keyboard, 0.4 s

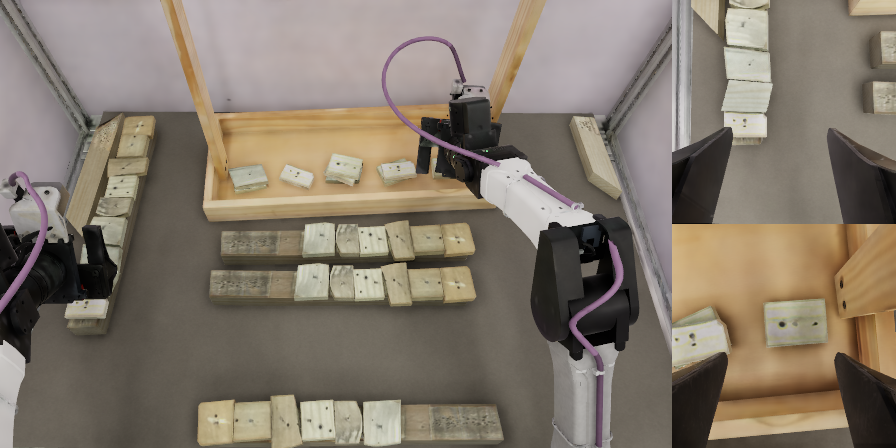R 213 797 609, 3 67 74, 100 3 -7, 87. L -375 677 326, -1 64 76, 100 0 1, 80. Camera 875, -1 86 51, 100 1 0

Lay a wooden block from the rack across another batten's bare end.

R> x1
